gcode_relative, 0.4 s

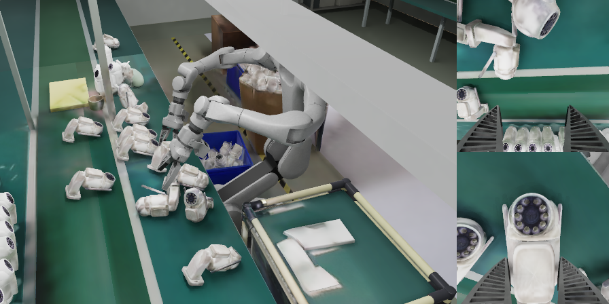R 293 -256 81, 37 29 -88, -63 78 -1, 80. L 406 207 271, 55 -8 -83, 7 100 -5, 103. Base. Camera 611 1500 1268, -28 -77 -56, -94 34 0

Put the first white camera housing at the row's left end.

T1 G91 G1 X9.2 Y4.7 Z36.8 A2.2 B-1.6 C-2.9 S38.5
T2 G91 G1 X0.0 Y0.0 Z0.0 A0.0 B0.0 C0.0 S104.9
M100 (base) 0.0 0.0 -0.1
